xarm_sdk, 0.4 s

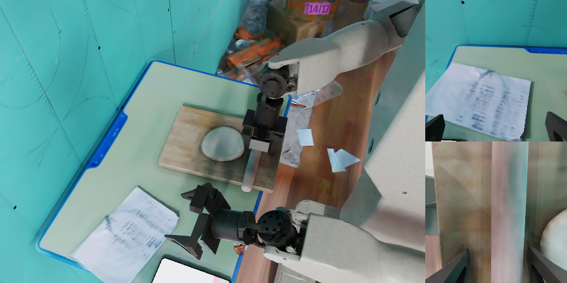R 346 -41 34, -2 26 -96, 100 8 0, 53. L 448 242 130, 93 0 -36, 2 -100 3, 89. Camera 275 528 868, 19 -54 -82, -94 -34 0
right.set_servo_cartesian([346.5, -41.3, 34.4, -180.0, -15.2, 94.3])
right.set_gripper_position(497)
left.set_servo_cartesian([447.9, 241.6, 130.1, 175.3, -68.7, 5.3])
left.set_gripper_position(844)

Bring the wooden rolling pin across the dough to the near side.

right.set_servo_cartesian([352.4, -63.5, 120.6, -188.9, -13.9, 96.5])
right.set_gripper_position(850)
